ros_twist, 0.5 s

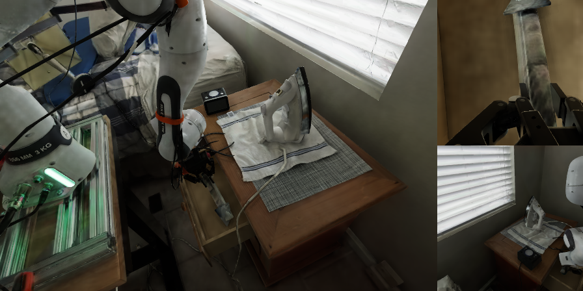R 339 -19 110, 20 -34 -92, -96 13 -25, 30. Camera 276 -504 832, 18 65 -73, 90 -42 -15

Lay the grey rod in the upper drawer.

twist: {linear: {x: 0.008, y: 0.001, z: -0.058}, angular: {x: 0.00, y: 0.00, z: 0.00}}
gripper: {position: 0.000}
